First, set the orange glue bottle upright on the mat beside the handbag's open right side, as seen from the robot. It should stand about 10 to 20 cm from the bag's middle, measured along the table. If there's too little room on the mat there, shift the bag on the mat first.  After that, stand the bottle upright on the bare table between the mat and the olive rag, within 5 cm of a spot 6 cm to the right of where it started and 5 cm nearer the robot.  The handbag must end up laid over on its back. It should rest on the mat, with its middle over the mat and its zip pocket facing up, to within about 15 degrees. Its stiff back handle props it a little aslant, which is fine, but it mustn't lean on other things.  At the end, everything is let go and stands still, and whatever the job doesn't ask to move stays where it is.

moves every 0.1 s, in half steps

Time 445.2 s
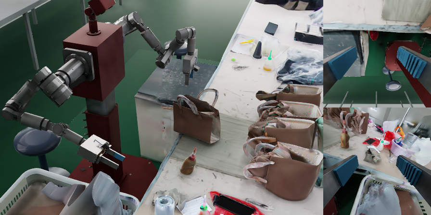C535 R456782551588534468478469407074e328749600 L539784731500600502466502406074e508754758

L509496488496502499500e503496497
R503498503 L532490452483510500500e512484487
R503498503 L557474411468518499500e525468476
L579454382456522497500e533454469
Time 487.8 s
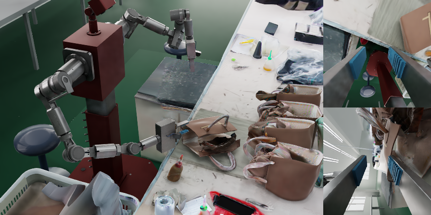C535 R531784620579506561503599487040e410769553 L540755711512599487501487401041e523723765

hold
hold
hold
hold
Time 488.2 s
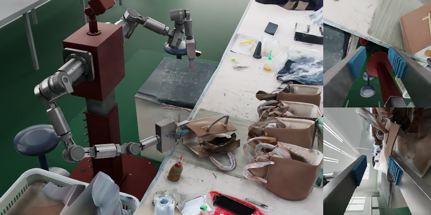C535 R531784620579506561503599487040e410769553 L540755711512599487501487401041e523723765

hold
hold
hold
hold
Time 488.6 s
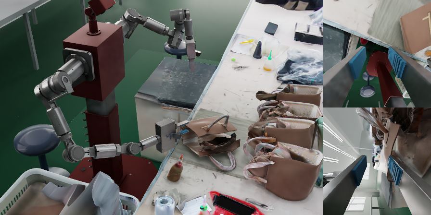C535 R531784620579506561503599487040e410769553 L540755711512599487501487401041e523723765

done
